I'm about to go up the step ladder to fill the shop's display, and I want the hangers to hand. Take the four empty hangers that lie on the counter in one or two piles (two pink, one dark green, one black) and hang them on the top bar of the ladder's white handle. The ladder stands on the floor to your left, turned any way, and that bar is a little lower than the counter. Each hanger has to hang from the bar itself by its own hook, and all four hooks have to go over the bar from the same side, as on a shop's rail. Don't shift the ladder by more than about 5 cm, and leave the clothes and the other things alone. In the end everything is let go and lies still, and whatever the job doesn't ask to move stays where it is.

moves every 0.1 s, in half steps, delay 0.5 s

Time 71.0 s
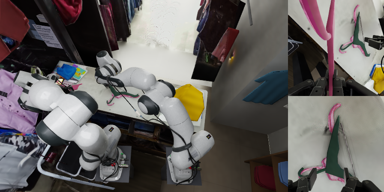C560 R430770429499600500574501567056e515676348 L379736382550585516568450554009e432630303

R500508506 L451512409474488503491
R498504504 L462510424478490501491
L464512420478488501491
L467516412476488501491
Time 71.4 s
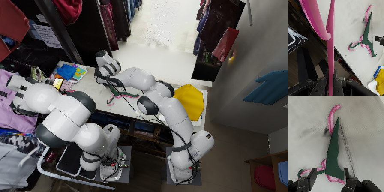C560 R429770430500600500574500567056e514678348 L372737373547587514565455561009e431630302

L465520402474486503491
L475516418478490501491
L479520415478488501491
L481526409478488503491
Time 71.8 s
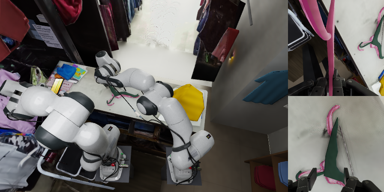C560 R429772431500600500574500567056e514680349 L365738363545589511562460568009e430630301

L480530399476486505491
L485526415480488505491
L487530413480488505491
L489534409478486507491
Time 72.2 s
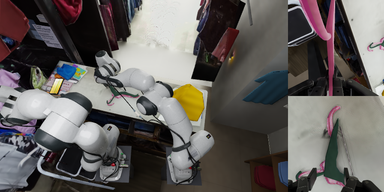C560 R429772431500600500574500568056e514680349 L359740352543590508557466575009e429630300

L488538399478486507491
L493530415480488507491
L497532414482488507491
L499534410479486509491
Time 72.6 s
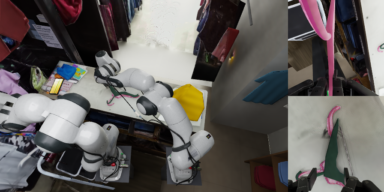C560 R429772431500600500574500568056e514680349 L356743341542591505552471580009e429630298

L500538402477486509491
L505530416482488507491
L509534416482488507491
L509538414481488509491
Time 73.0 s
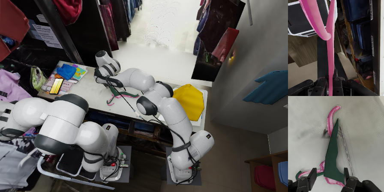C560 R429772431500600500574500568056e514680349 L353748330540592502547478585009e428630297

L511544406479486511491
L512534425483488509491
L514542429484490507491
L512552431484490507491
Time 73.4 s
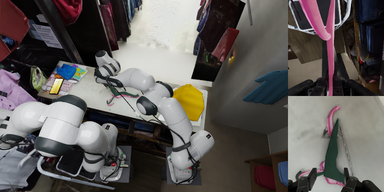C560 R429772431500600500574500568056e514680349 L352753319538593499541484590009e428630296

L510560430484490507491
L505576442486492505491
L501588454486496503491
L496596464486498501491
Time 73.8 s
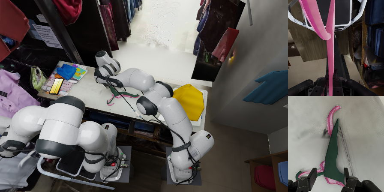C560 R429772431500600500574500568056e514680349 L352759309535594497535490593009e428630295

L493604476488500499491
L491606481490500499491
L489606485490500497491
L493582490492500498491e428532536
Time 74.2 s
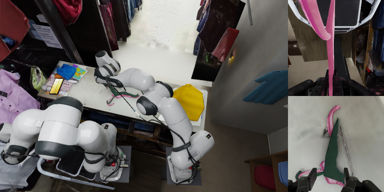C560 R429772431501600500574500568056e514680349 L352768301532595495530494595009e426631295

L488580493494500500491e430534540
L484582501496500504491
L482590507
L488572505500504502491
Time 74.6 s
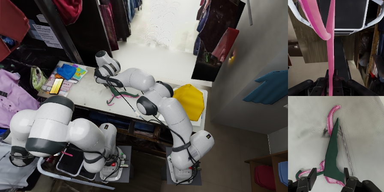C560 R429771431501600500574500568056e514680349 L351782299531595493529497596009e416634298

L488578503502504506491
L484584505503504512491
L485590509505504514491
L491598510507504518491
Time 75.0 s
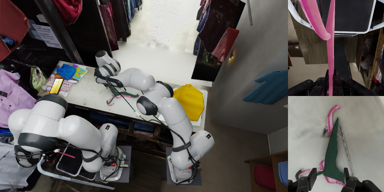C560 R429771431501600500574499568056e514680349 L350794298530595492528500596009e405638302

L496602508507504520491
L498596504509504523491
L498596506509502525491
L492594508511502525491
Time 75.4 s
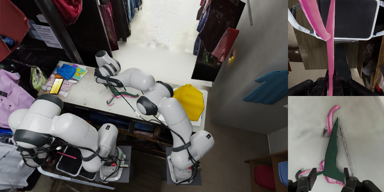C560 R429771431501600500574499568056e514680349 L346805299524597493528500596009e397644306

L493580510509502523491
L485580513511502525491
L475582519511504527491
L477564519509504521491
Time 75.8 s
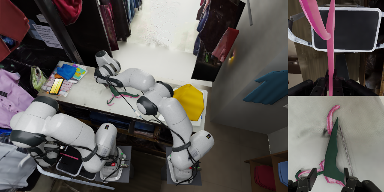C560 R429771431501600500574499568056e514680349 L343820300512599496528501596009e387652307

L471562522511504521491
L466558526511504521491
L462552528511504523491
L474540527509506515491
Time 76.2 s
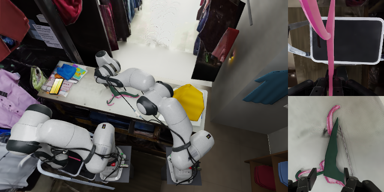C560 R429771431501600500574499568056e514680349 L340832300497600499528501596009e377663301

L481536525509506513491
L480530527509506513491
L480524527509506513491
L484522527507506510491
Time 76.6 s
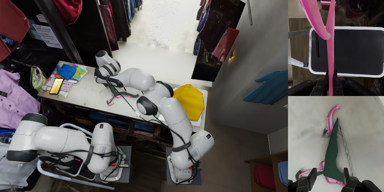C560 R429771431501600500574500568056e514680349 L336840300485599502527502596009e369673295

L489522525507506510491
L491518526508506508491
L490518528508506508491
L491516526508506508491
